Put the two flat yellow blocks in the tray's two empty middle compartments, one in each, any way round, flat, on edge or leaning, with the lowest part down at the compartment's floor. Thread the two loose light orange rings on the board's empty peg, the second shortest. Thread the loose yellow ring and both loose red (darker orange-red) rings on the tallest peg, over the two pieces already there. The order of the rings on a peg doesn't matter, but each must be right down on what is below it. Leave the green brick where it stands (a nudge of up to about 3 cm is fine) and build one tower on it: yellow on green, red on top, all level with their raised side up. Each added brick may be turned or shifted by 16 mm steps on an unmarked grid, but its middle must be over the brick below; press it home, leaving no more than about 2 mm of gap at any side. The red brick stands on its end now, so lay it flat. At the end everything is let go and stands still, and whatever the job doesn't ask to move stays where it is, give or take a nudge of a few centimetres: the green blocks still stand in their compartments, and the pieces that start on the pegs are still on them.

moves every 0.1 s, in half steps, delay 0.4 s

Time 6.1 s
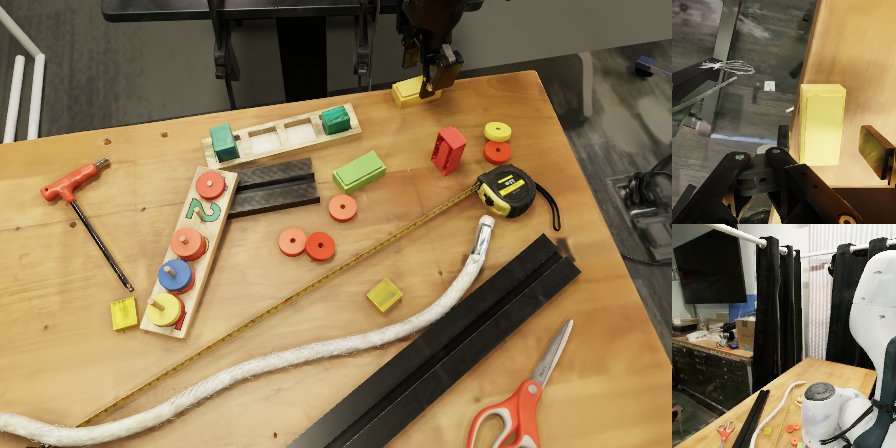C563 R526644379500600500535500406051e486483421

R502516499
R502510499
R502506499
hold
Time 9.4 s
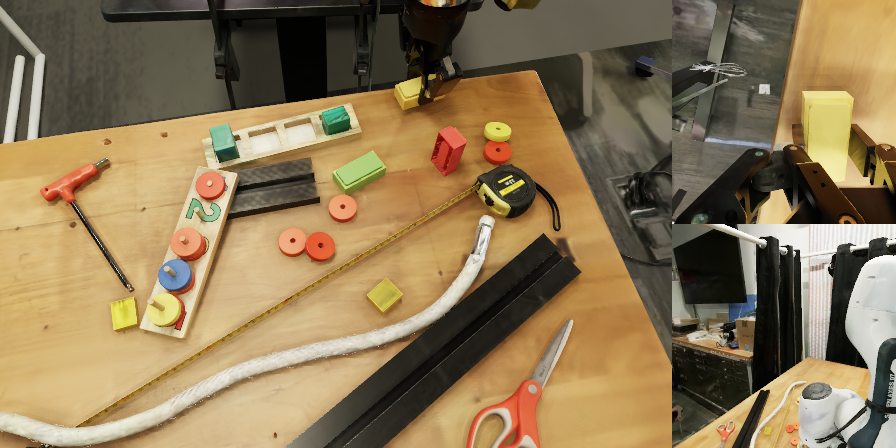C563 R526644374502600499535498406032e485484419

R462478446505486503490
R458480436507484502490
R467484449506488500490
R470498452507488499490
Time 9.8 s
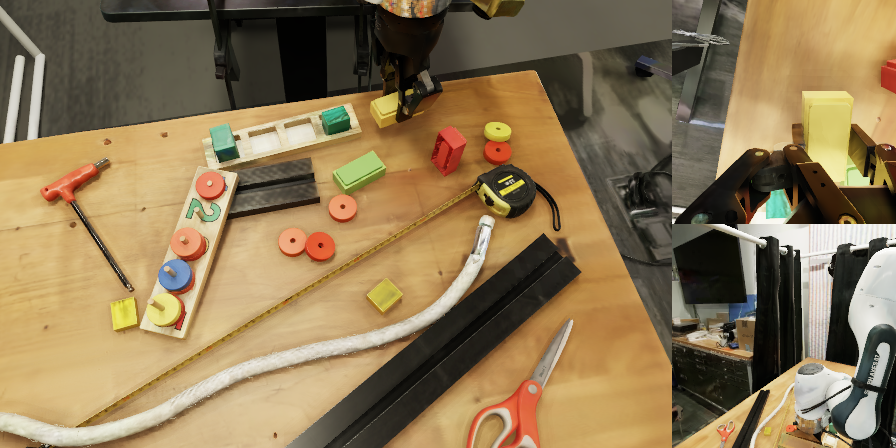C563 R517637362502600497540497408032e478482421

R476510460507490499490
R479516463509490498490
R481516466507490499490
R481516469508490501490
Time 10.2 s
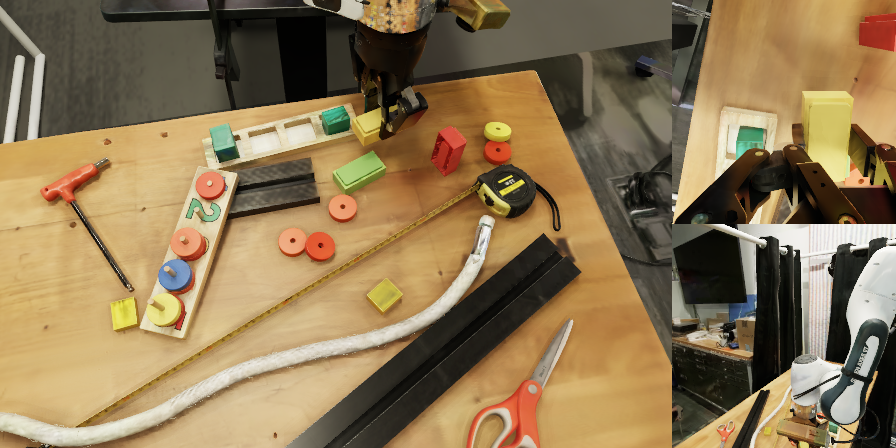C563 R510634352501600496545496411032e475483420

R485512476508492501490
R489514483508492501490
R491516489507494499490
R492518494506494500490
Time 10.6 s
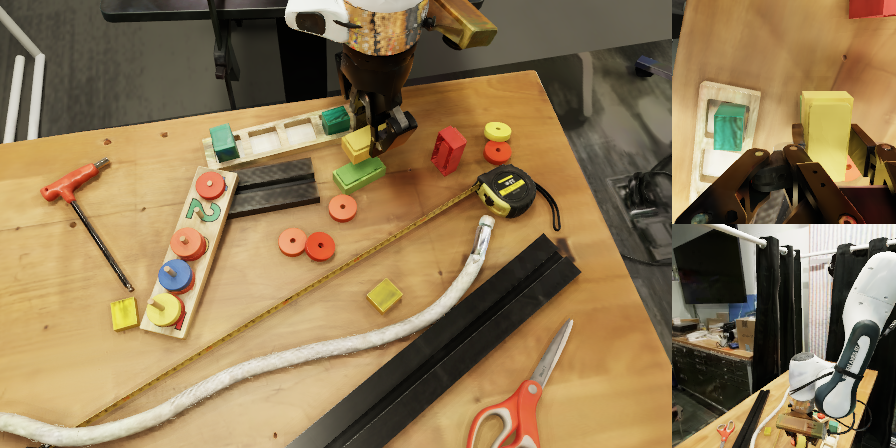C563 R507636347501600496548496412032e473485417

R492520494506494500490
R492520494506492500490
R494516492504492502490
R496510493504492502490
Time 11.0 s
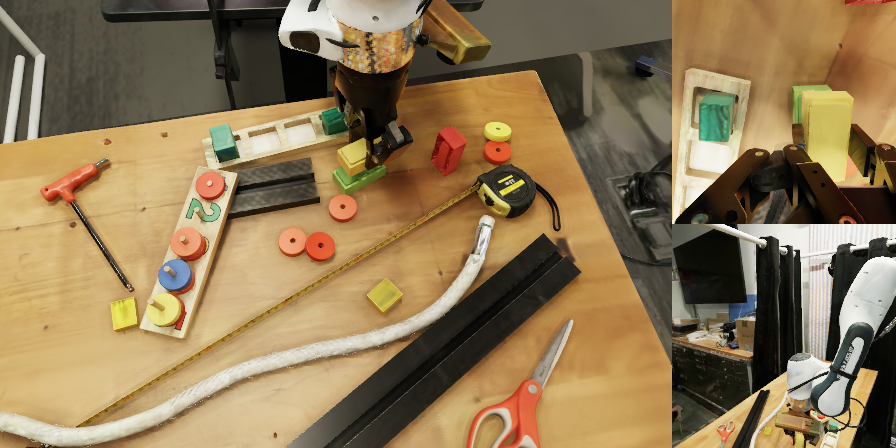C563 R506638344501600497549497413032e472487414

R498506494503494500490
R499504496503494500490
R497502497503494500490
R499502498503494500490
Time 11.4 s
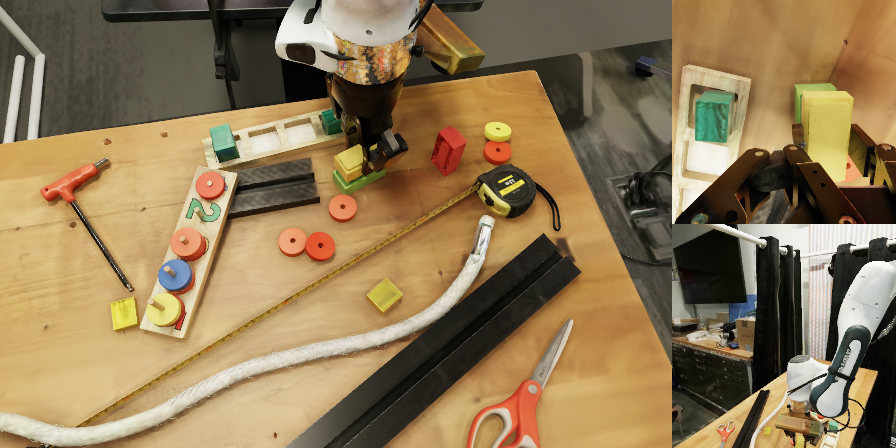C563 R505640344502600499550498413032e472488413

hold
hold
R497500503
hold
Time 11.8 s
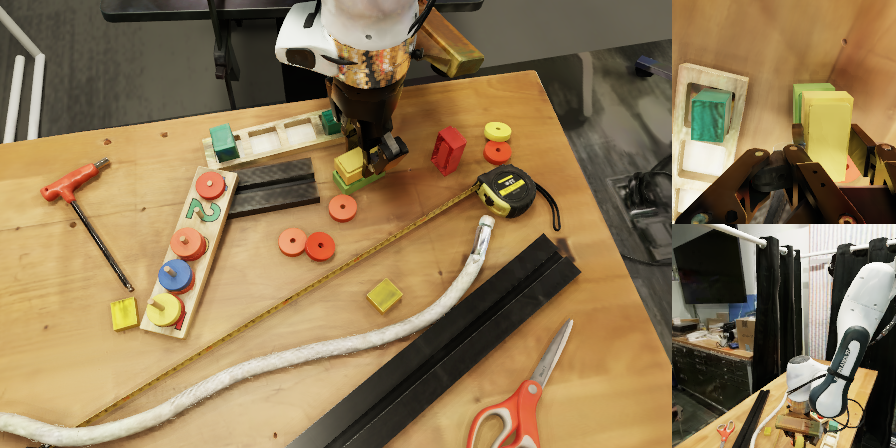C563 R505641343502600499551498414032e471489412

R495498504
R495498507500500500490
R497500505
R500502506
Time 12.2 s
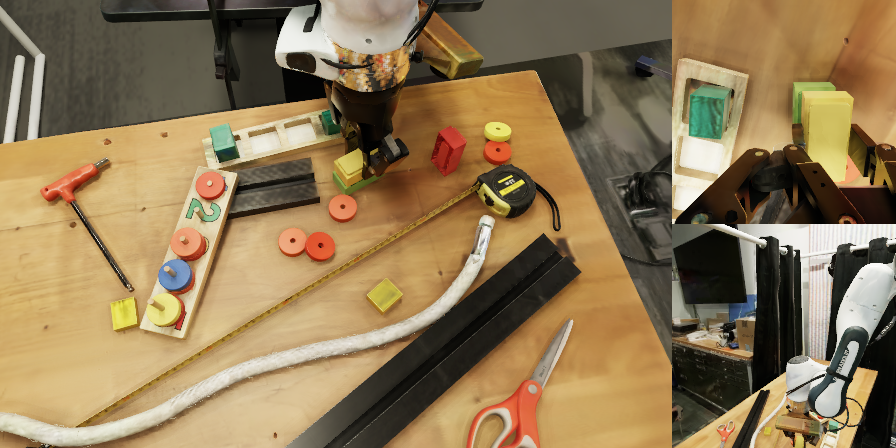C563 R505641343501600499552499415032e471489412

R500504506
R500504506
R500506506
R500506503
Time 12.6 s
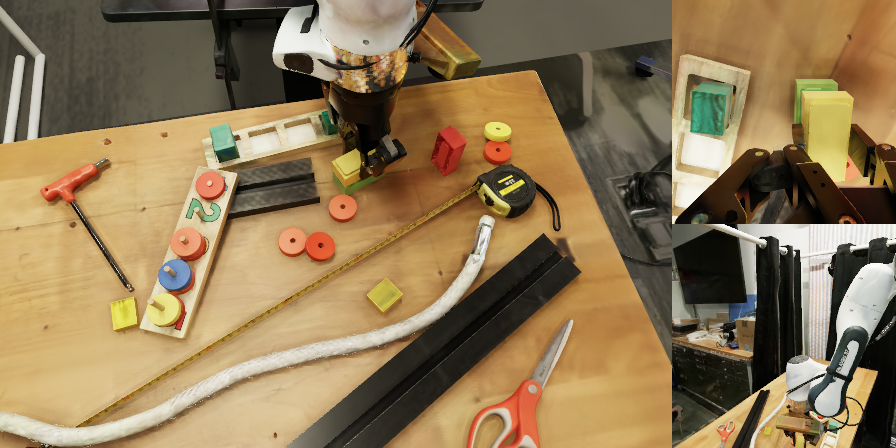C563 R505641343501600500553499415032e471489411

R500506503
R498506501
R500506500
R500506500
R502506499
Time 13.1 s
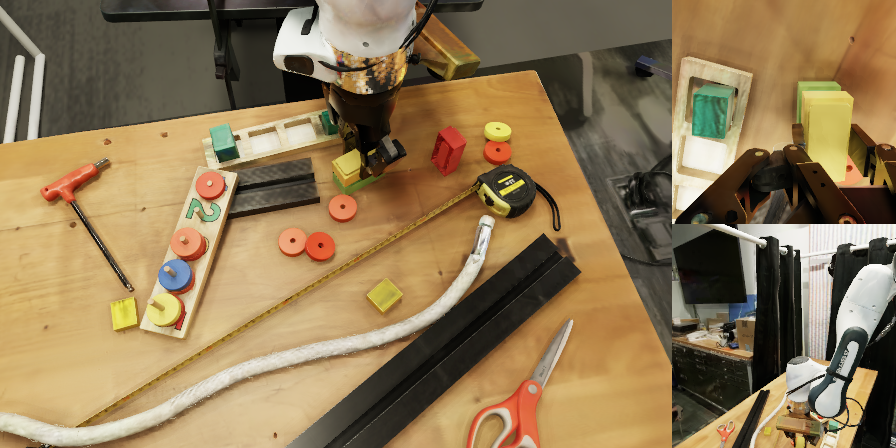C563 R505642344501600500552500415032e471490411

R502506499
R503504497
R503504497
R503504497
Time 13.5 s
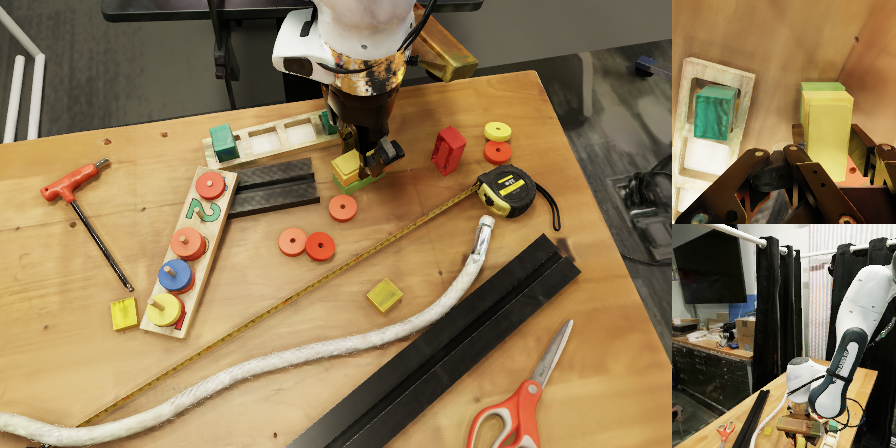C563 R504642344501600501552500415032e471490411

R503504497
R503504497
R502504499
R502504499
R501504502
R501504502
R501504504
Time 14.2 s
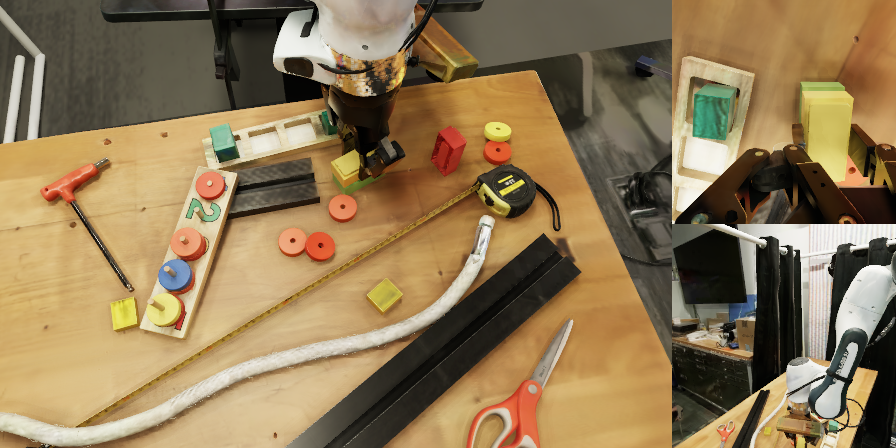C563 R504643344501600500553500415032e471490411

R502504506
R502504506
R504504507
R505504509
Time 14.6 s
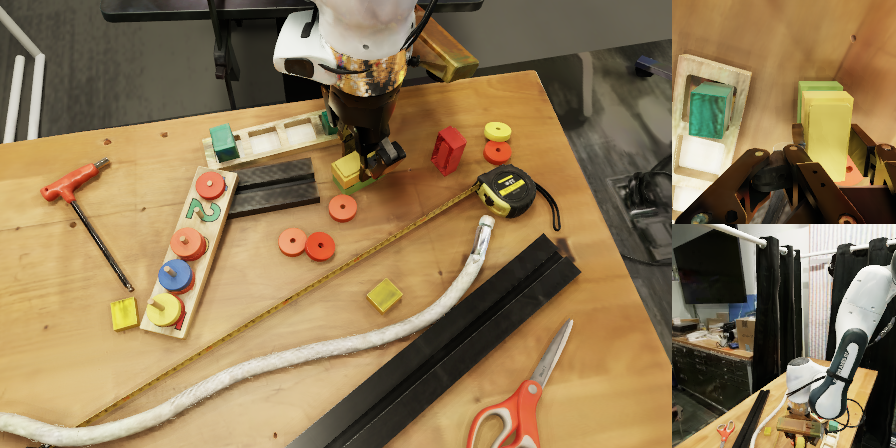C563 R504643343501600499553499415032e472490411

R506504510
R506504510
R506504510
R506504510
R506504510
R506504510
R506504510
R506504510
R506504510
R506504510
R508504512
R509504513
R509504516
R510504518
R510504518
R511504519
R510504521
R508504519
R508504519
R507504520
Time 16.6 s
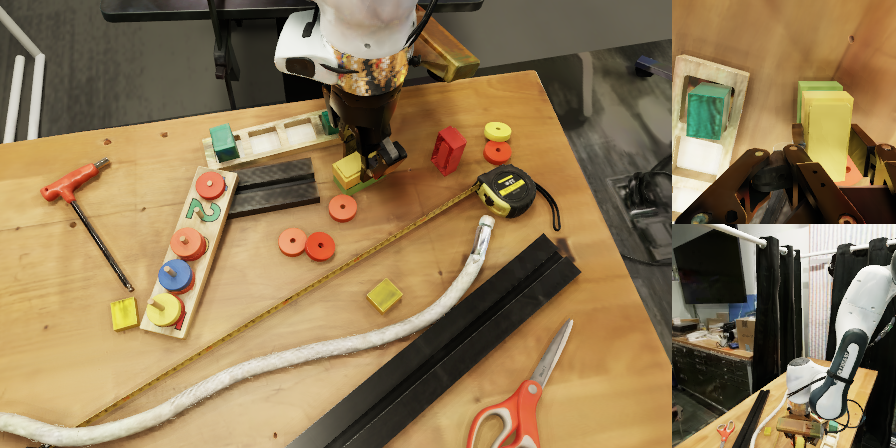C563 R505643343501600499553498415032e472490411

R507504520
R507504520
R507504520
R507504520
R506500513
R505498509
R504496505
R504494505
R504490505
R504490505
R502490506
R502492506
R502494506
R504496505
R504496505
R504498505
R504500505
R504500505
R504502505
R504504505
R504504505
R504504505
R504504505
R504504505
R504504505
R504504505
R504504505
R504504505
R504504505
R505504506
R505504509
R505504509
R506504510
R508504512
R508504512
R508504512
R508504512
R508504512
R508504512
R508504512
R508504512
R508504512
R508504512
R509504513
R510504515
R511504517
R511504517
R511504519
R511504519
R511504519
R508504519
R506502516
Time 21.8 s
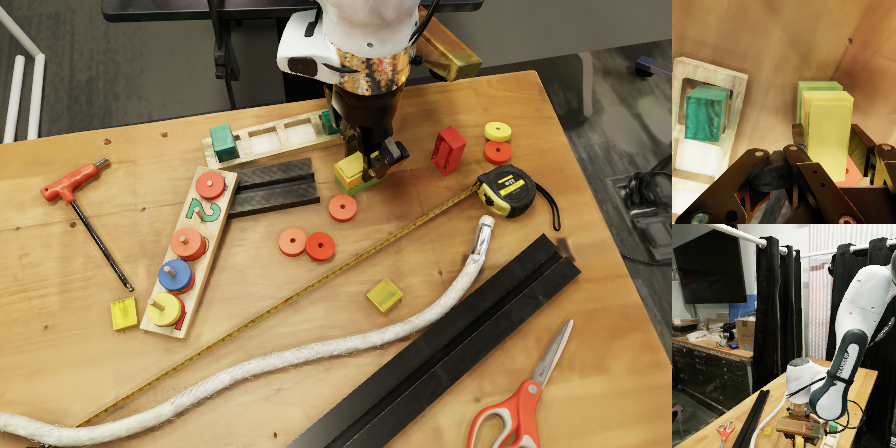C563 R505643343501600498554498416032e472490411

R505502515
R502502514
R502502514
R502502514
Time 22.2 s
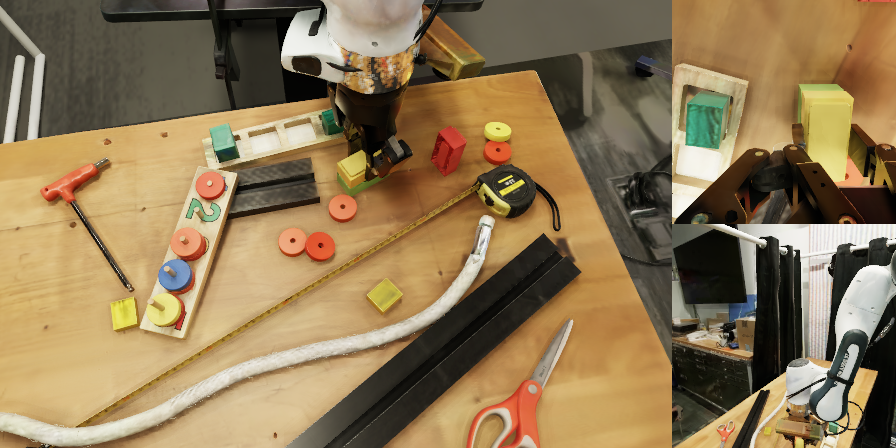C563 R506643344501600498553498415032e473490411

R502502514
R502506514
R502508514
R502514514
R503518513
R503522513
R502522512
R502526512
R502530512
R502530512
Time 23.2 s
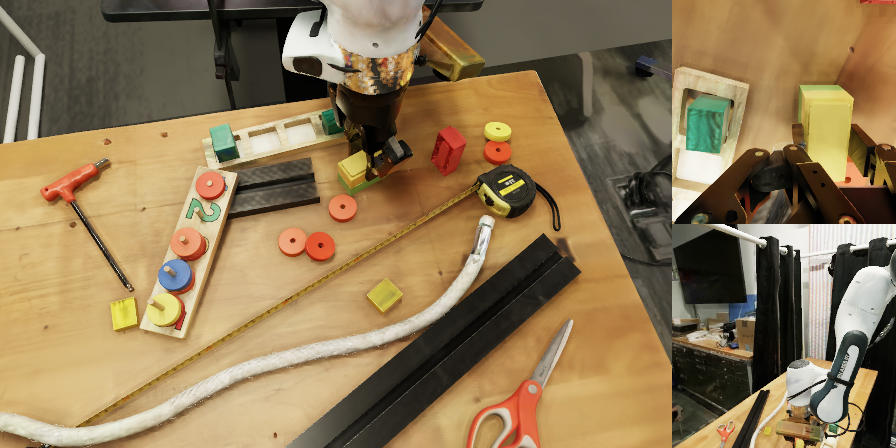C563 R506644344501600498553498415032e473490410

R502530512
R502530512
R502530512
R502530512
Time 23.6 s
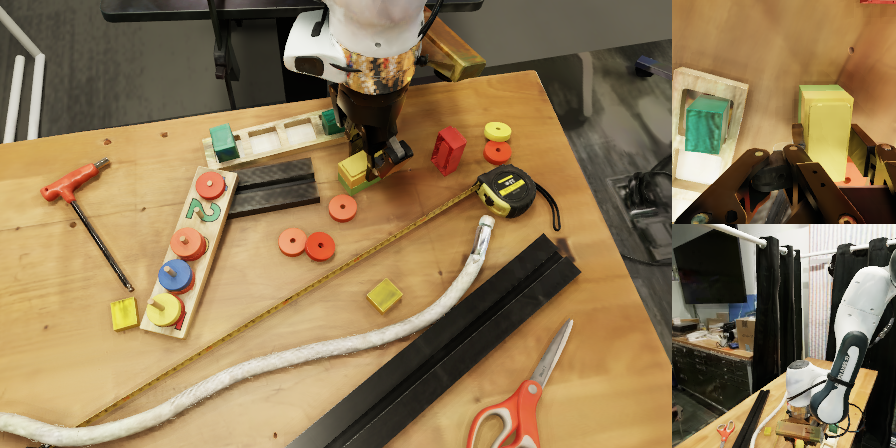C563 R507644344501600498553498415032e474490410

R502530512
R502530512
R502530512
R500514506
R500500500
R500500500503502500515
R500500500503502500515
R500500500503502500515
R499498498503502500510
R499494496
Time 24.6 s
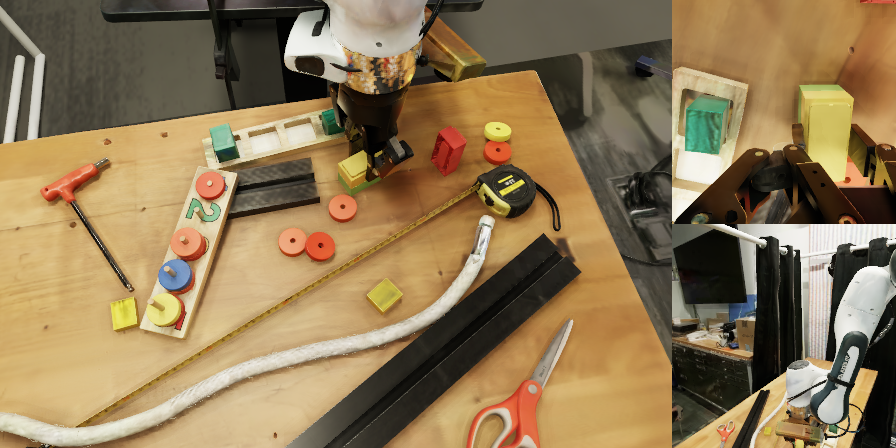C563 R507644344500600498553498415032e474490410

R499490493
R498492494
R499494498
R497496503
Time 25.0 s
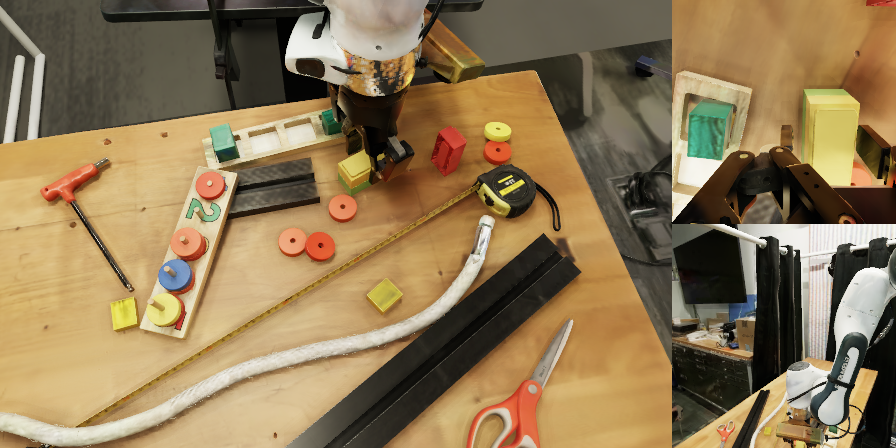C563 R507645345500600499553499415047e474491410

R498496504
R498496504
R500496503
R500480503
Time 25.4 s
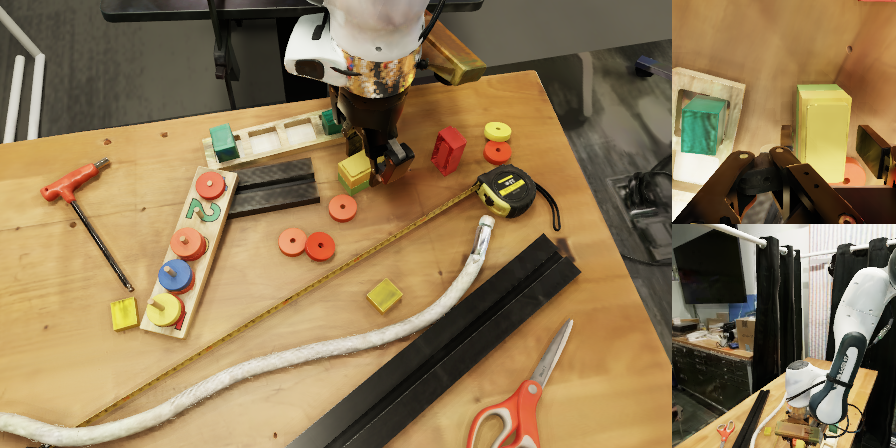C563 R506644343500600498552498415047e474491410

R500462503
R500428494500494500500
R497400487498490501500
R497400463498488501500
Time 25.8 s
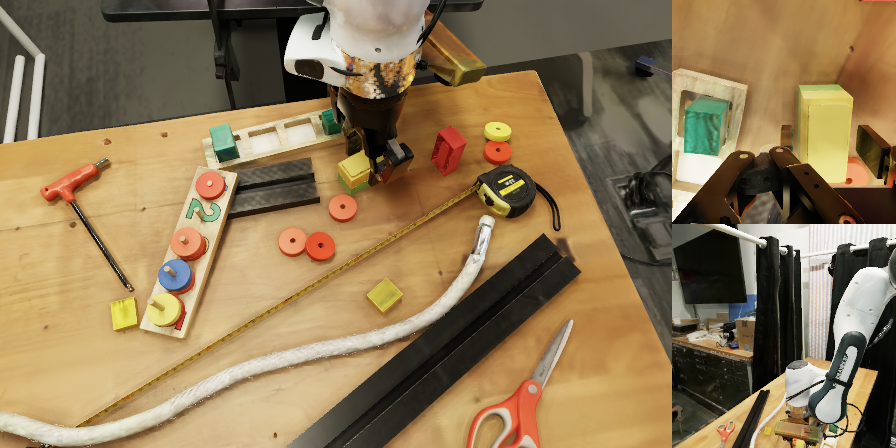C563 R507644344500600499552499414047e474490410

R499414443498488501500
R501434428498488501500
R507470415500488500489
R509498408500488500489
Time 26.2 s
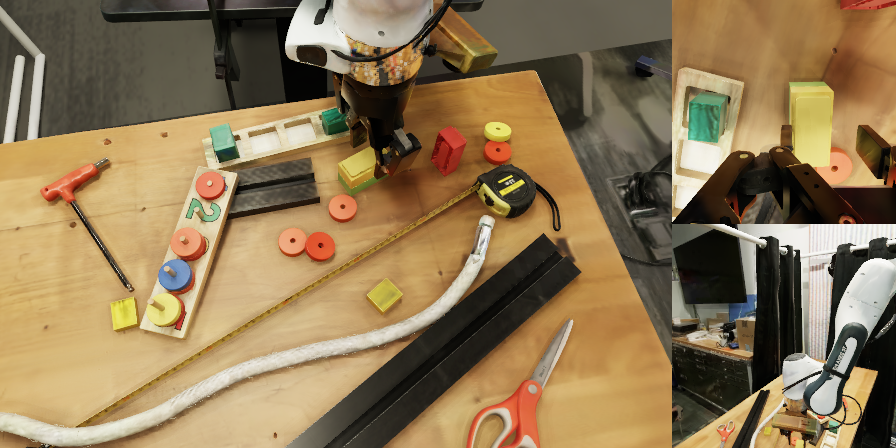C563 R508634341501600500553499415047e473487414

R513520402502488499491
R515532422502490499500
R515546419503490500500
R512556416501488502500
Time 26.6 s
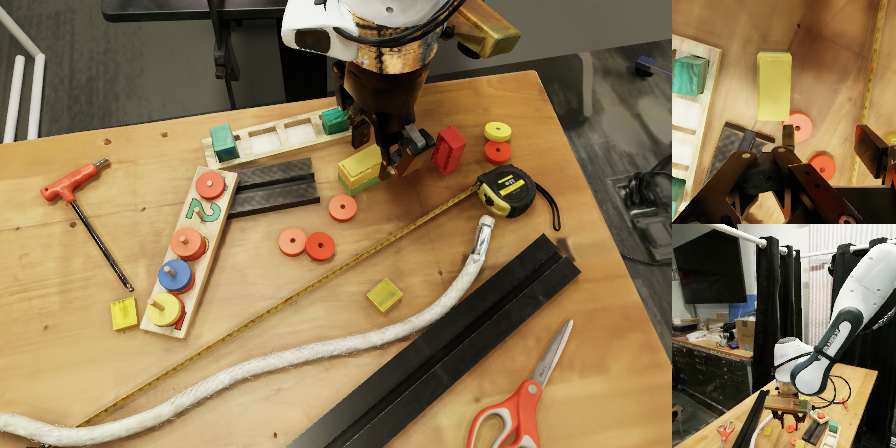C563 R508624331500600499556499417036e473486416

R510560404501488502500
R506554421500488503500
R503558426498490504500
R500558435500490506500
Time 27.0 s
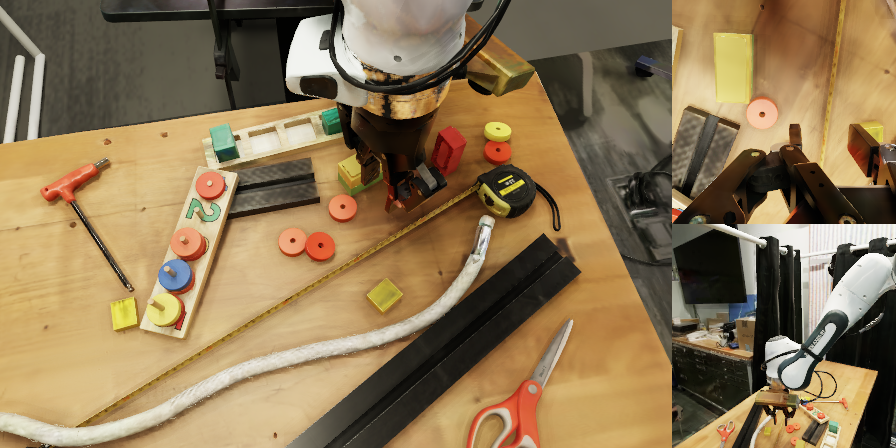C563 R510626322501600500558499419035e472491410

R499556440498490507500
R497552444498490507500
R495548451498490507500
R493542458498490507500
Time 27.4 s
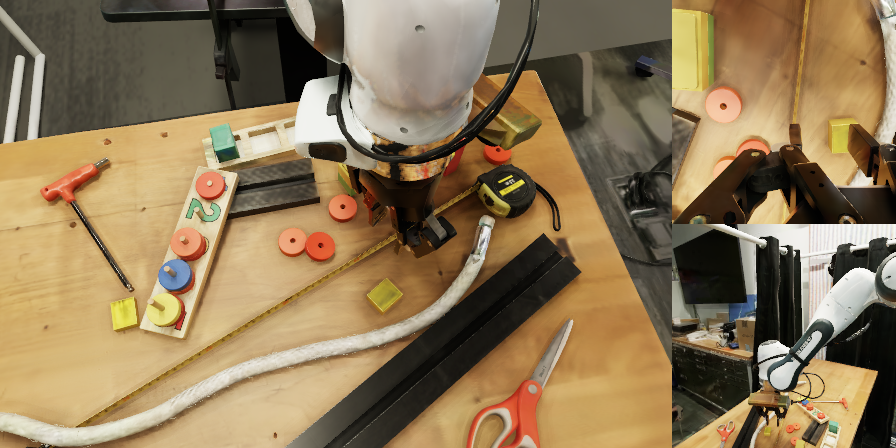C563 R512632312503600501560499420035e473499402

R491538468498490507500
R491536474497490508500
R489536478497492508500
R490536479497492508500
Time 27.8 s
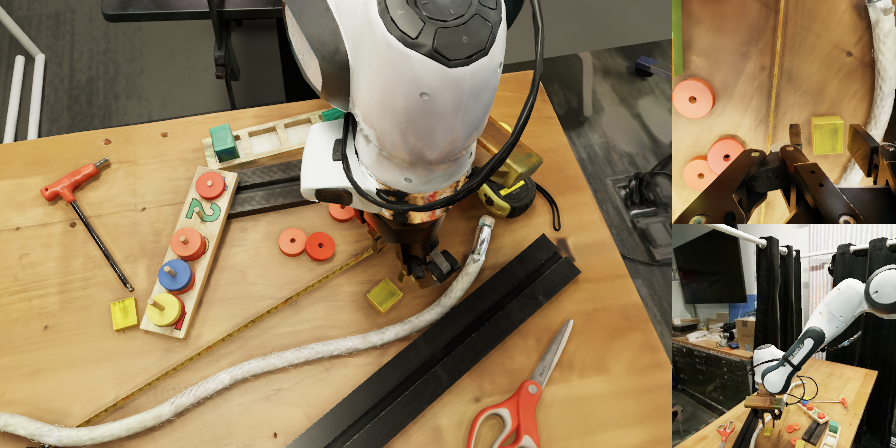C563 R513637307503600502562499421035e474506398

R490538479497492508500
R489534481497492508500
R489530483497492508500
R488524486497492508500
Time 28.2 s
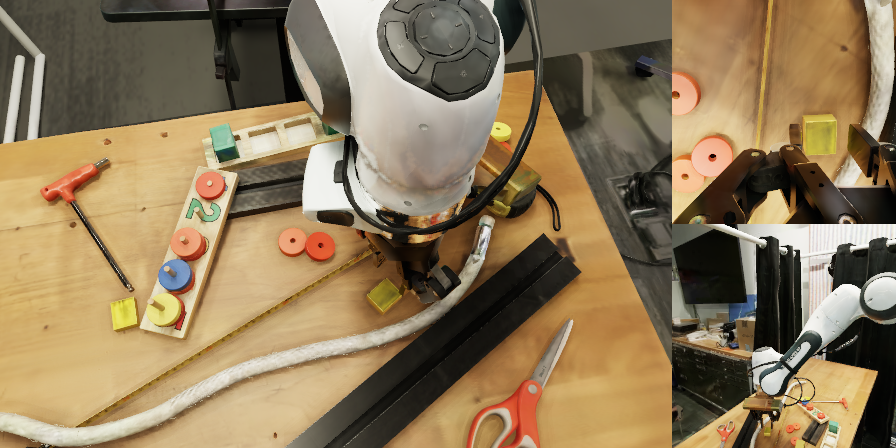C563 R513639304504600502563499422035e474509396

R488520489497492508500
R488518489497492508500
R492516491497494505500
R496512493
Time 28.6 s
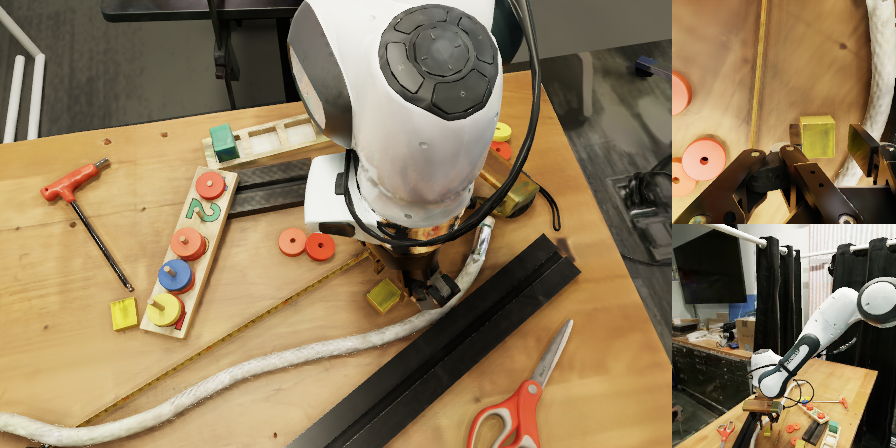C563 R514642303503600502563499422035e475511394

R498506494
R499502496
hold
hold
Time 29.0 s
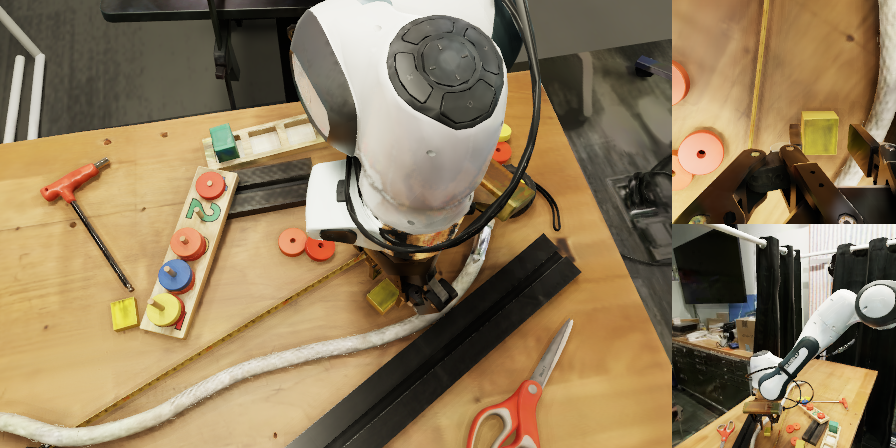C563 R512644302500600501565501424035e476513394

hold
hold
hold
hold
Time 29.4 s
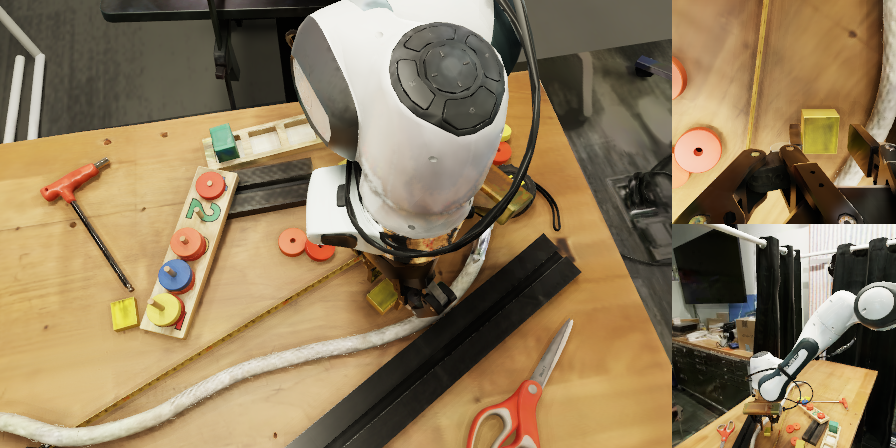C563 R512644302500600501566501425035e476513394

hold
R501500504
R500500506
R497506503
R493510501500498500500
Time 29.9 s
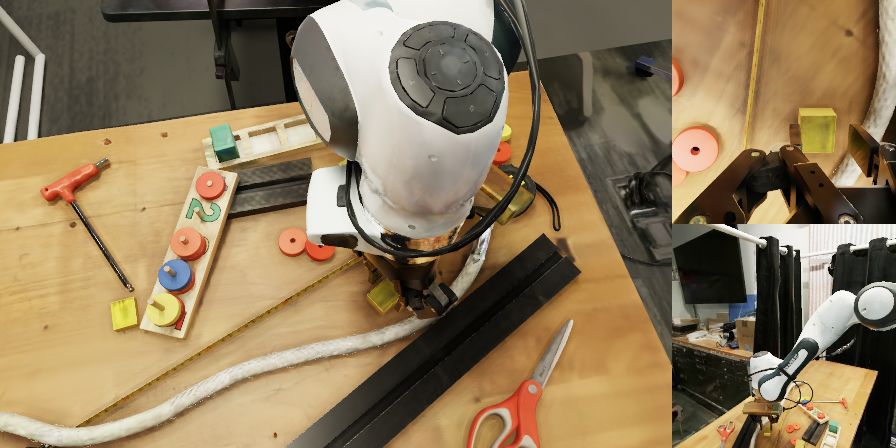C563 R512644301500600500566500425035e476513393

R494512500
R493514498
R493516498500496500500
R495516497
R496514495
R498510494
R498504494
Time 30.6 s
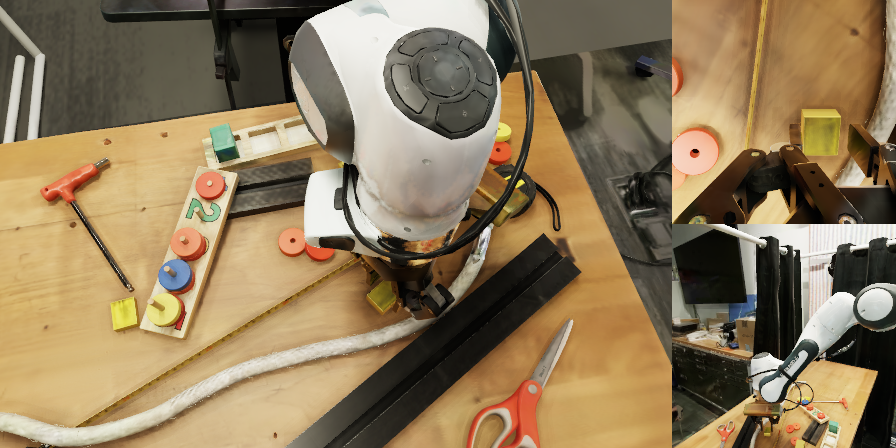C563 R512646301500600500566500425035e476514393

R499502493
R498500491
R498500491
R499500493
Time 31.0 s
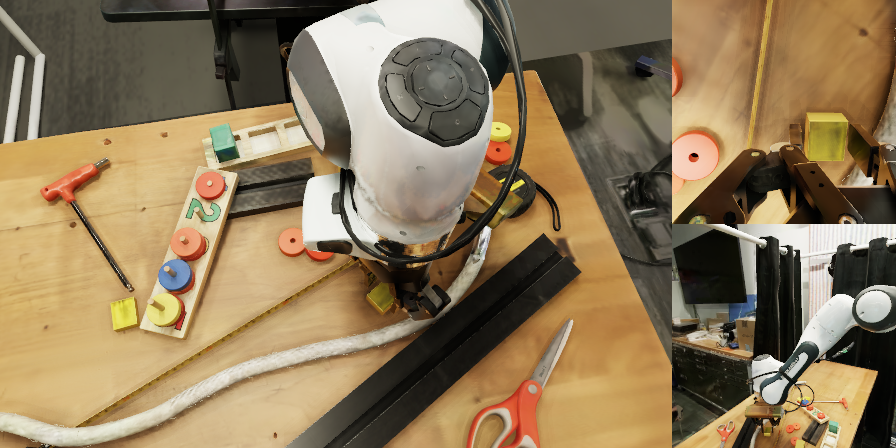C563 R511648302500600500567500426035e476515393

R499500496
hold
R499502498500500500464
R500500500502500499464
R498500501502500499466
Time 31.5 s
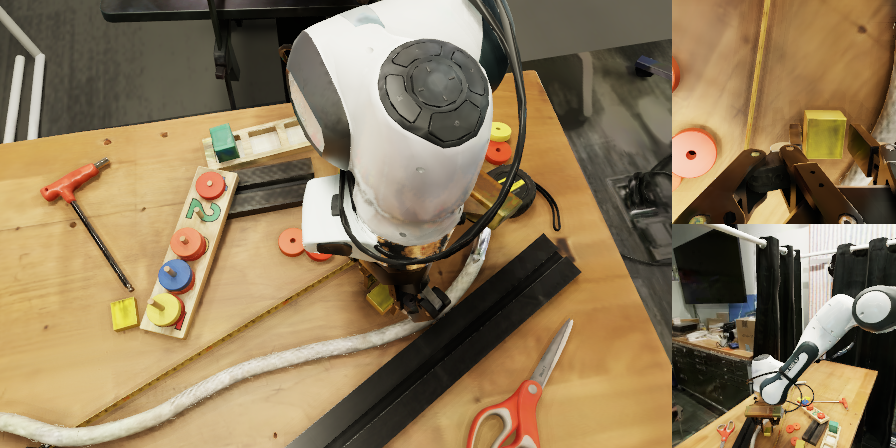C563 R511648301500600500567500426035e476515393

R500500503503500500473
R500500503503502500473
R503500503503502500473
R501500504
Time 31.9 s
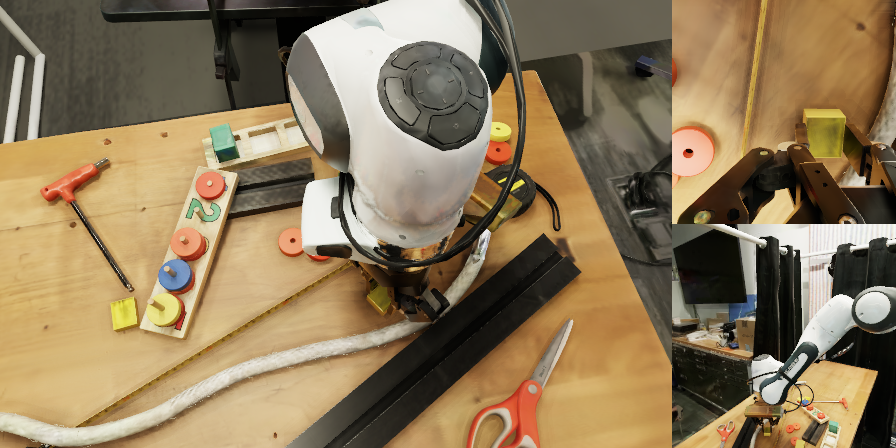C563 R511648301500600500567500426027e476516392

R502500506
R502500506
R504500505
R504500505
R505500503
R504500502
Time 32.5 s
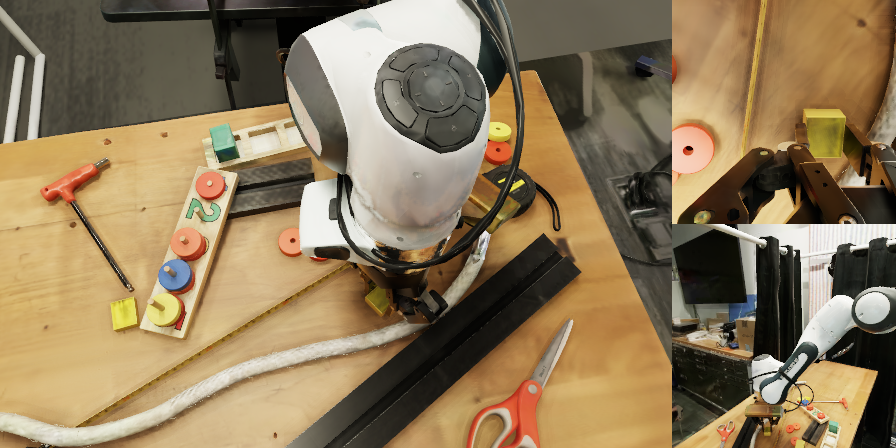C563 R510648300500600500567500426027e476516392

R504500502
hold
R503484500
R503468500
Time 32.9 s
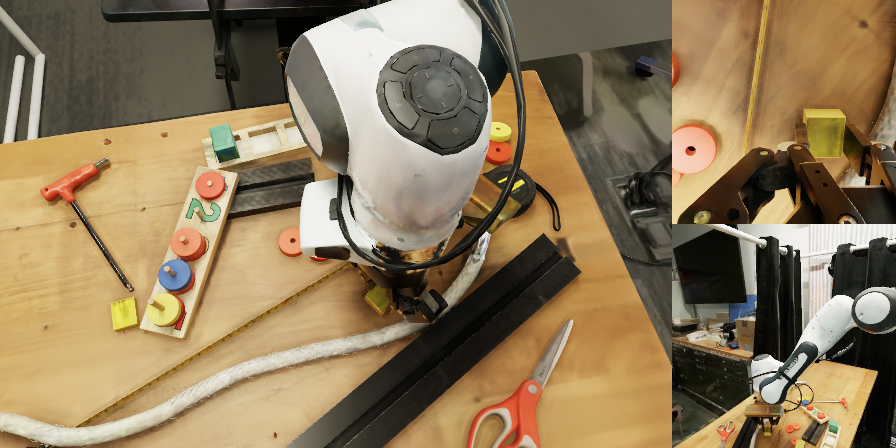C563 R510648301500600501567501426027e476516392

R496434511498506501490
R488402520498512501490
R470386557497518503490
R454384594498522504490
R444408619498522504490
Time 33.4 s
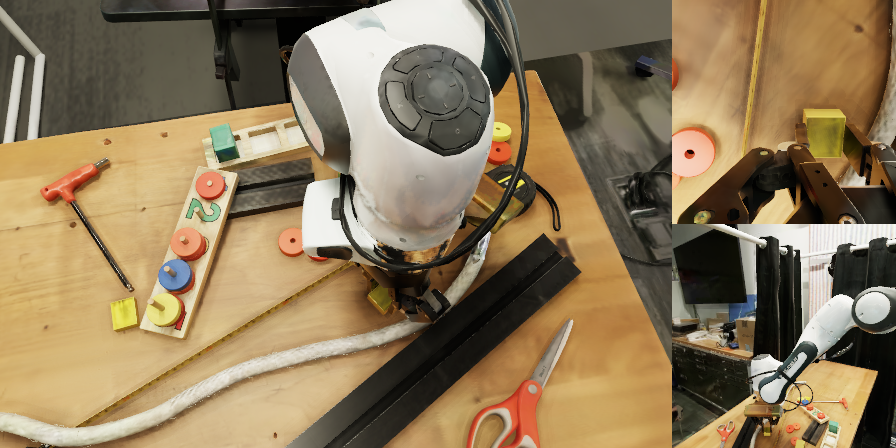C563 R511647301501600501567500426027e476515393

R439432628498520504490
R442452626497518503490
R444470622494518502490
R445480618493518501490
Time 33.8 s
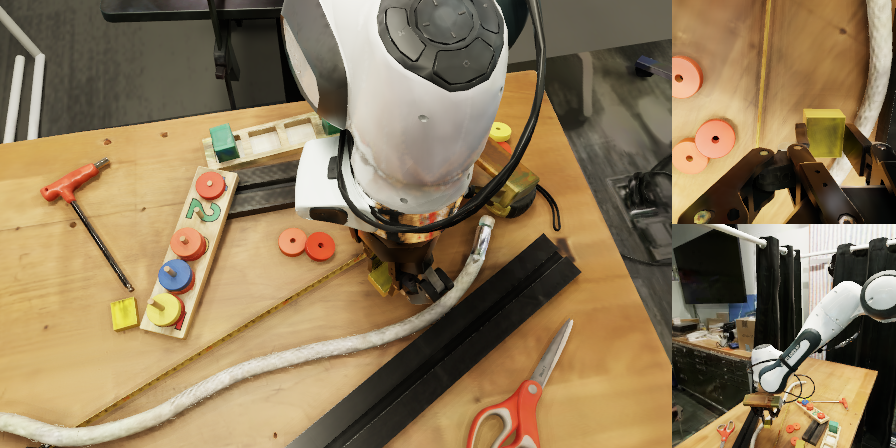C563 R510635304501600501561500421027e475506398

R447484614491518502490
R444490611491520502490
R445492608490520501490
R446494604490520501490
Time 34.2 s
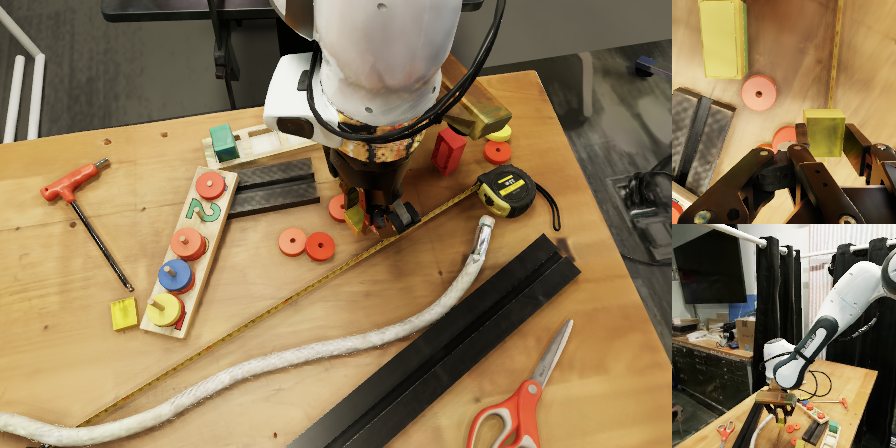C563 R503630320499600503554503416027e473494407

R448500602490518501490
R448504599490518501490
R453506596490518501490
R463498571490514501490
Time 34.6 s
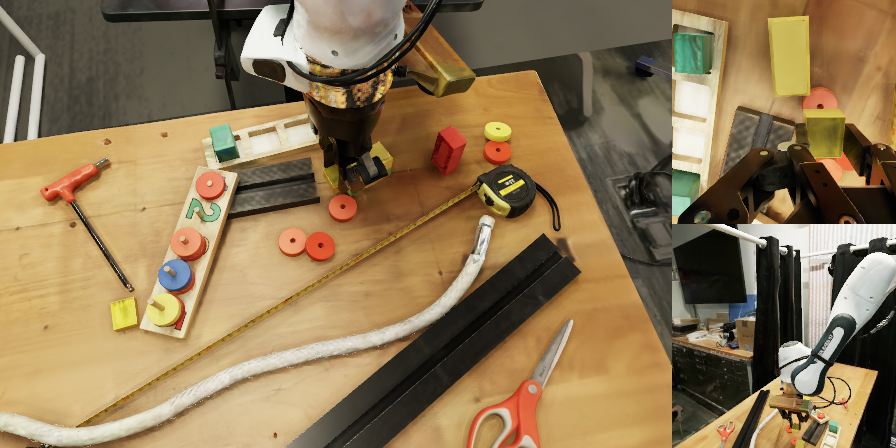C563 R497632336499600503546503411027e473486415

R468502558491512502490
R472504547490510503490
R475506542490510503490
R480506538490508503490
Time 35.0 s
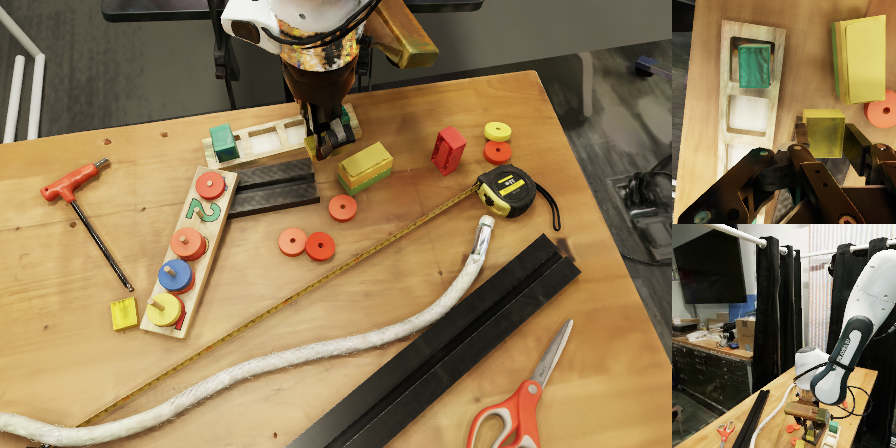C563 R491636348499600503539503408027e472483419

R483504533490506501490
R487500524490504501490
R490500516490502501490
R491500511490502501490
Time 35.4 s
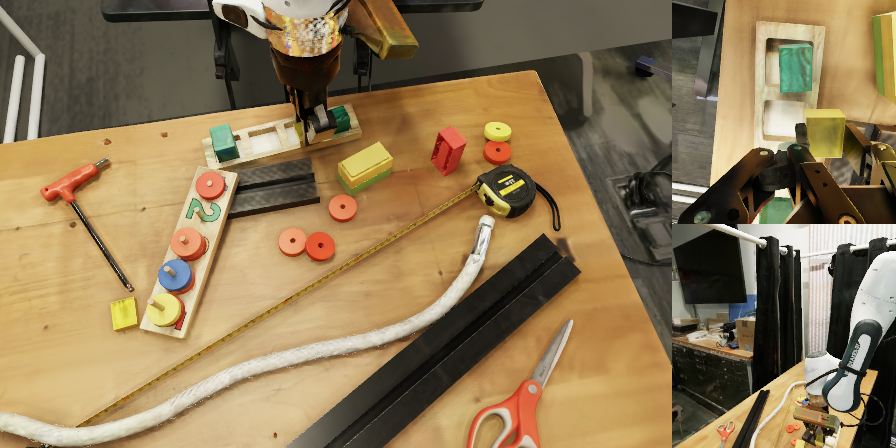C563 R488639355498600503533503406027e472483420

R494504508490502501490
R495506507492502499490
R495510507493502501490
R498508504493500501490
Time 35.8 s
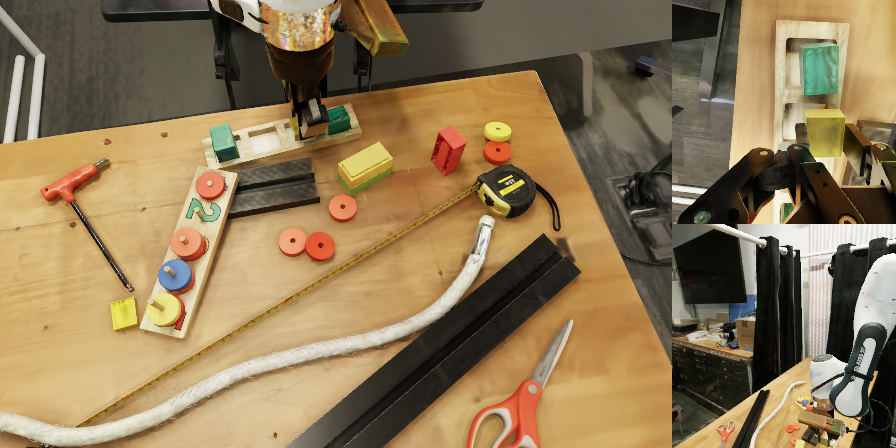C563 R486641358498600502531503405027e473483420

R498504501492500499490
R500500500492500499490
R499496498492500499490
R499494498492498499490
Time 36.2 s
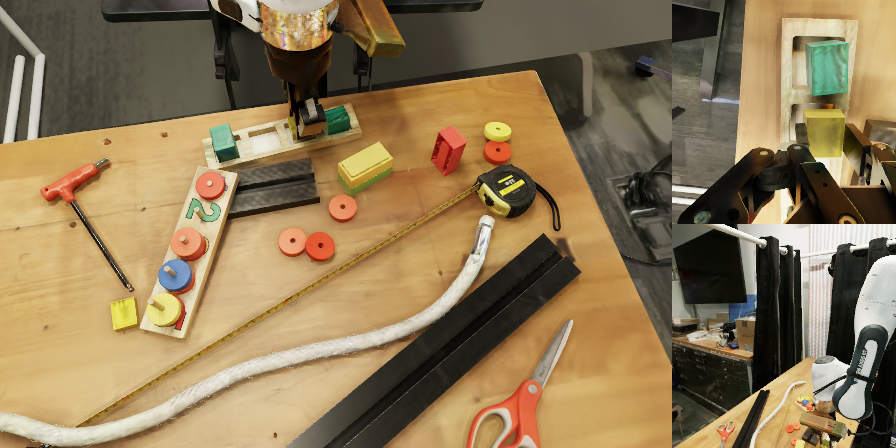C563 R485643359497600502529503404027e473483419

R499494498492498499490
R500494503494500500490
R500494503
R500494503
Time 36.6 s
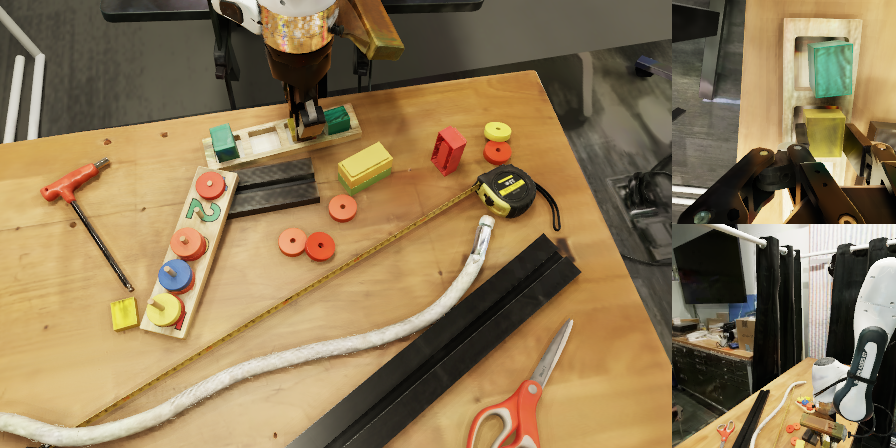C563 R485644359497600502529502404027e473484418

R500492500
R498492501
R498492501
R498494501
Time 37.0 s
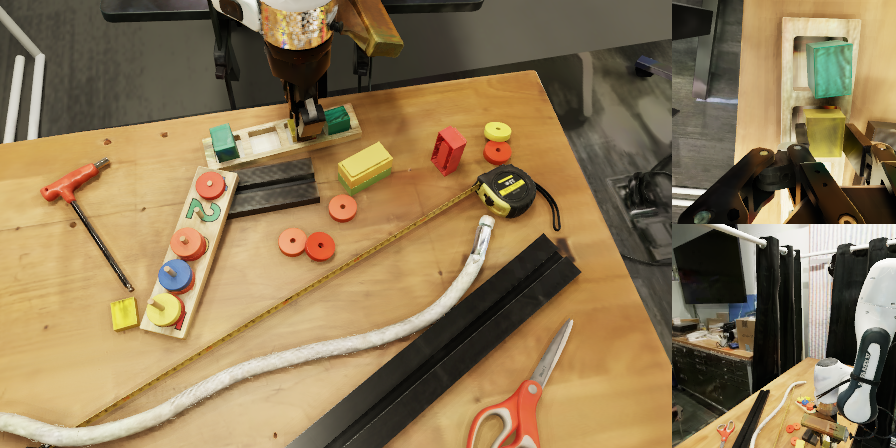C563 R485644359497600499529500404027e473484418

R498496501
hold
hold
hold
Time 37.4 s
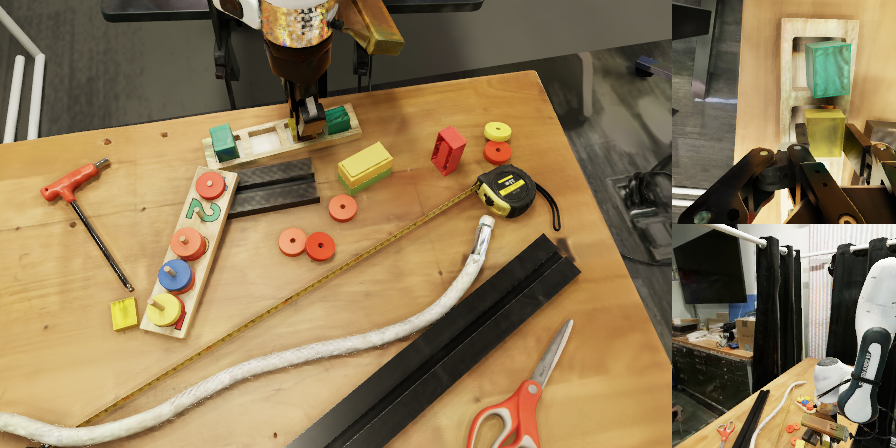C563 R485643359497600499529499404027e474483419

hold
R498504504
R497508508498500501490
R497512505
R500514503
R504516499
R505518496
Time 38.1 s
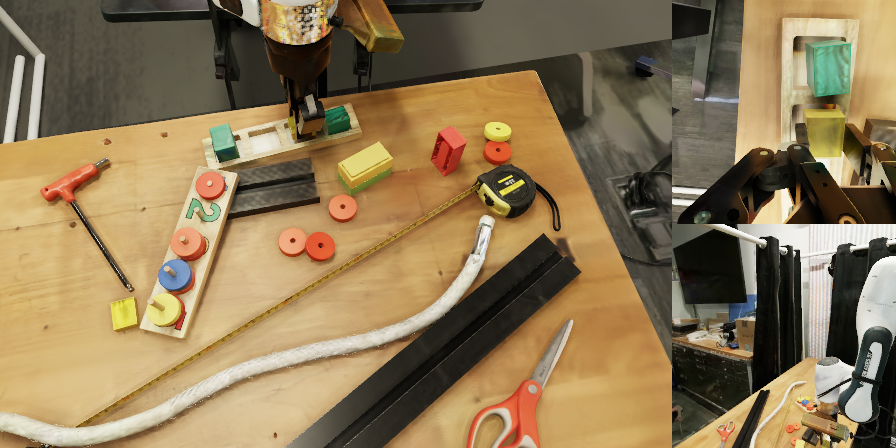C563 R485643360497600498529499404027e474483419

R505518496
R503516495
R503516495
R503516495
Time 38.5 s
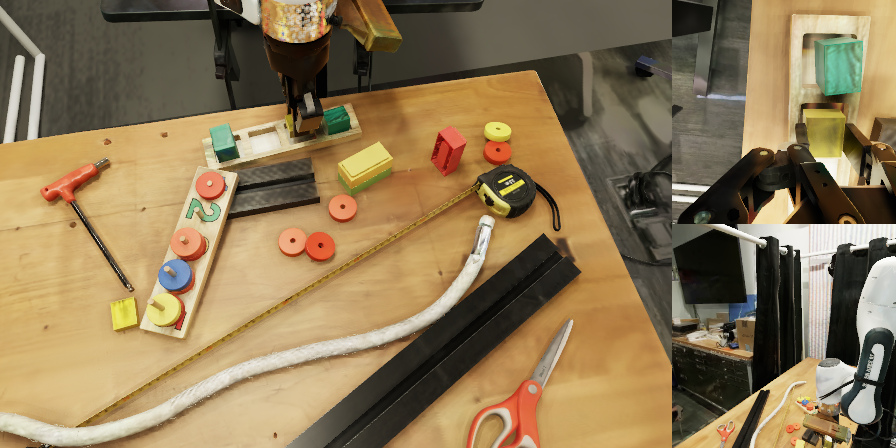C563 R484643361496600498529500404027e475483419

R505516493
R505514496
R503512495499500498514
R502506493500500500511
